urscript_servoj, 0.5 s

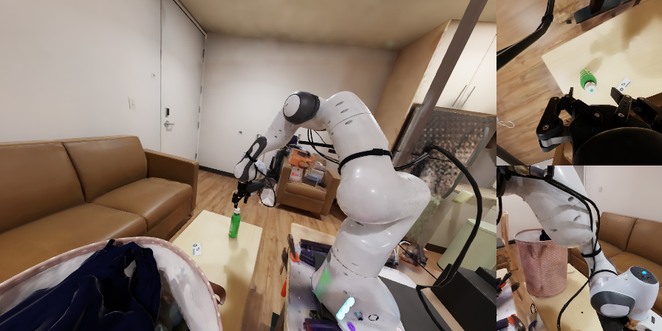R joints -48 44 5 -111 -8 154 -14, 441 -405 243, -2 1 -100, 37 93 0, 88. Camera 235 406 770, 23 -93 -29, -94 -29 17
servoj([-0.8332, 0.7662, 0.0852, -1.9361, -0.1468, 2.6830, -0.2482])
rq_move(0)

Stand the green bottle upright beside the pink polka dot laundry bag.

servoj([-0.8482, 0.7674, 0.1044, -1.9200, -0.1639, 2.6797, -0.2230])
